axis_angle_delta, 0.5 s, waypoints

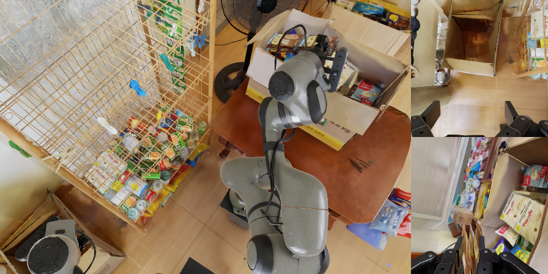R -8 -623 1047, -16 -90 -42, -23 44 -87, 24. L 350 311 838, 28 13 -95, -7 -99 -15, 88. Camera -14 133 1757, 22 -37 -90, -85 -52 0

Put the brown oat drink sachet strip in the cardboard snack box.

right position: -8.6 -12.3 -4.8; rotation: -0.57 -0.81 0.09 0.5; gripper: 0.0
left position: 0.0 0.0 -0.1; rotation: 0.04 -0.27 0.96 0.1
